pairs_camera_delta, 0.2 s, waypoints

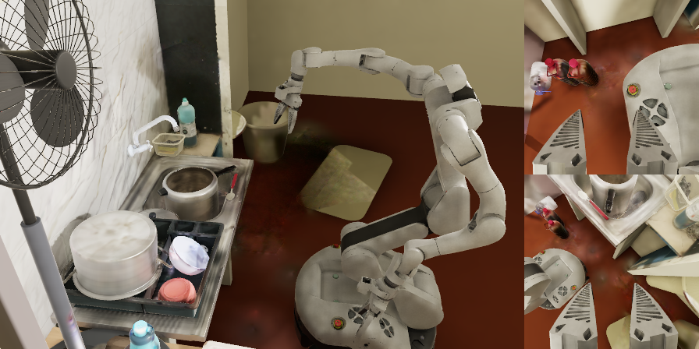R 98 -231 2205, -24 85 46, -63 -50 59, 93. L 392 599 1852, -38 80 47, 26 -40 88, 119. Base. Camera 1206, 0 -83 -56

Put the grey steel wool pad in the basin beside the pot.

R: position x=+0 y=+1 z=+0 rotation rx=-0.1 ry=+0.4 rz=-0.5 grip=+2 | L: position x=-1 y=+0 z=+0 rotation rx=+0.1 ry=+0.0 rz=+0.1 grip=-1 | base forward=+13 left=+0 turn_left=+0.0
